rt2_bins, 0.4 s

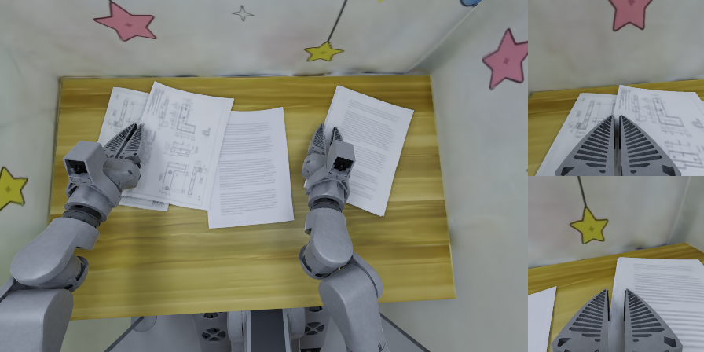R 594 -169 27, 81 -24 -54, -29 -96 -1, 27. L 603 303 43, 83 -11 -54, -13 -99 0, 7. Base. Camera 394 31 637, 14 -5 -99, -4 -100 5

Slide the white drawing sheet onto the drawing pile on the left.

0 128 128 128 128 128 128 195 126 164 126 129 129 132 255 128 128 128
